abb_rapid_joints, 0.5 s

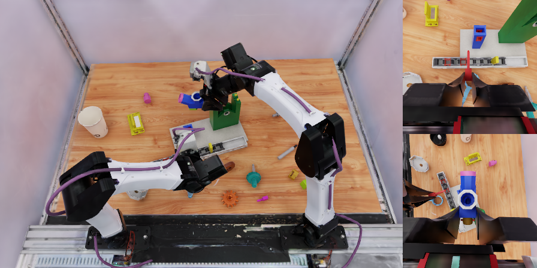R joints 31 114 108 -44 -38 -42, 385 25 212, 11 78 -61, 99 -9 7, 34. L joints -65 91 52 -34 -56 -73, 236 85 90, 82 21 -54, 27 -96 4, 15. Camera -179 3 955, 51 4 -86, 1 -100 -4
T_ROB_R: MoveAbsJ [30.8,114.2,108.1,-44.3,-37.9,-41.7], vmax, fine, tool0;
T_ROB_R: g_MoveTo 34.0;
T_ROB_L: MoveAbsJ [-65.1,91.2,51.8,-34.2,-56.3,-73.3], vmax, fine, tool0;
T_ROB_L: g_MoveTo 14.9;

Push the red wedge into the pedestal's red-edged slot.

T_ROB_R: MoveAbsJ [33.5,127.7,117.8,-51.2,-51.6,-55.3], vmax, fine, tool0;
T_ROB_R: g_MoveTo 0.0;
T_ROB_L: MoveAbsJ [-65.2,92.5,52.5,-36.8,-59.1,-74.8], vmax, fine, tool0;
T_ROB_L: g_MoveTo 0.0;
